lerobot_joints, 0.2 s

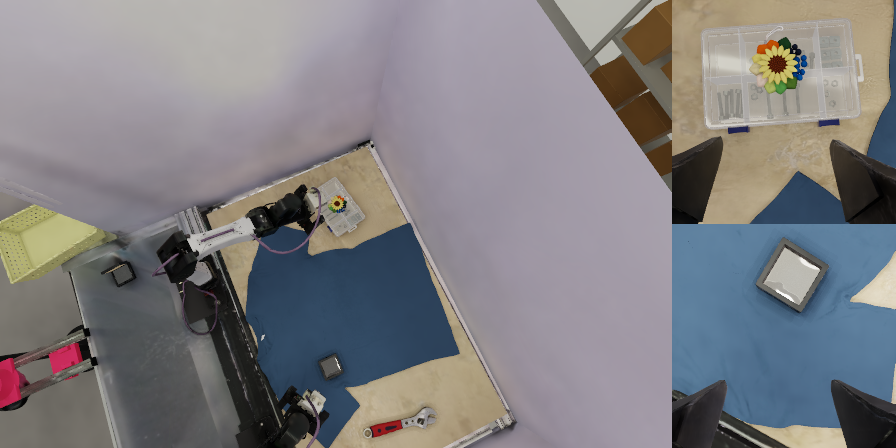R joints 31 47 39 -45 0 0, 181 -196 121, 51 31 -80, 51 -86 0, 88. L joints 7 94 64 -8 0 1, 452 356 134, 79 8 -61, 10 -99 0, 88. Camera 385 24 1313, 10 21 -97, 91 -41 0
{"right_j1.pos": 31.2, "right_j2.pos": 46.5, "right_j3.pos": 39.2, "right_j4.pos": -45.2, "right_j5.pos": -0.3, "right_j6.pos": 0.3, "right_grip.pos": 99, "left_j1.pos": 7.4, "left_j2.pos": 93.7, "left_j3.pos": 64.4, "left_j4.pos": -7.8, "left_j5.pos": 0.3, "left_j6.pos": 0.6, "left_grip.pos": 99}

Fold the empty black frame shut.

{"right_j1.pos": 31.1, "right_j2.pos": 46.6, "right_j3.pos": 40.2, "right_j4.pos": -45.1, "right_j5.pos": -0.6, "right_j6.pos": -0.1, "right_grip.pos": 100, "left_j1.pos": 7.3, "left_j2.pos": 91.5, "left_j3.pos": 64.2, "left_j4.pos": -10.3, "left_j5.pos": -0.3, "left_j6.pos": 0.3, "left_grip.pos": 100}
